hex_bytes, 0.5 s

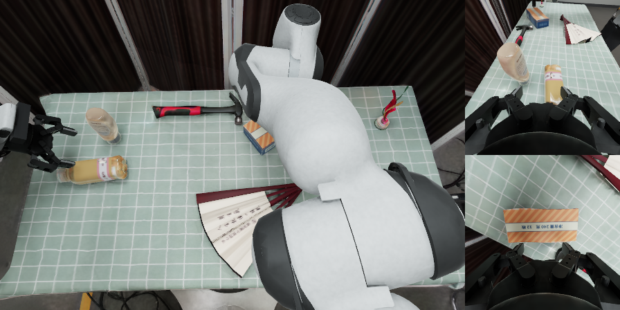R 118 789 499, -5 100 3, -83 -2 -56, 85. L -427 786 354, 67 74 8, 14 -2 -99, 85. Camera 890, 0 92 39, 100 0 0

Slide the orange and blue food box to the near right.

71C84B82F8008838070017E18A182280F7197ED000
